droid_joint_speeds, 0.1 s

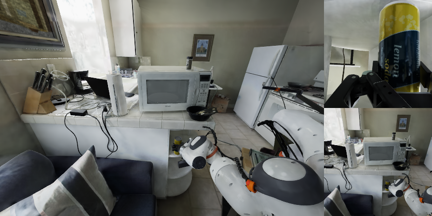R joints -100 -96 121 -133 -16 193 127, 564 -95 -223, 60 -68 -43, 74 67 -2, 58. Camera 322 585 403, 45 -79 -41, -87 -50 1

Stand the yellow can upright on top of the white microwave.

[-0.01, 0.00, 0.00, 0.01, -0.03, -0.01, 0.00, 0.79]
